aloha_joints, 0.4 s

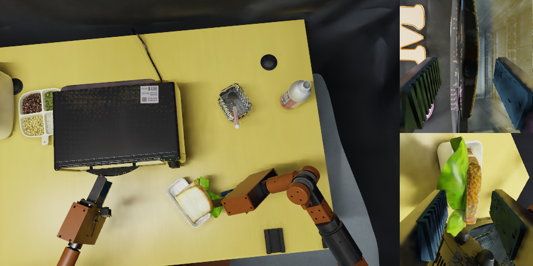R joints 147 -64 -147 -83 -80 -88 5, 382 -136 141, -35 59 -72, -55 49 67, 36. L joints -52 -86 133 -119 95 31 9, 360 191 205, 97 -14 -20, -21 -6 -98, 44. Camera 427 -65 1100, 14 3 -99, 20 -98 0
[-0.899, -1.509, 2.325, -2.085, 1.654, 0.546, 0.161, 0.50, 2.560, -1.120, -2.569, -1.446, -1.398, -1.537, 0.092, 0.41]

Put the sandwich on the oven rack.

[-0.975, -1.530, 2.309, -2.040, 1.582, 0.542, 0.202, 0.34, 2.498, -1.169, -2.557, -1.436, -1.460, -1.510, 0.084, 0.27]
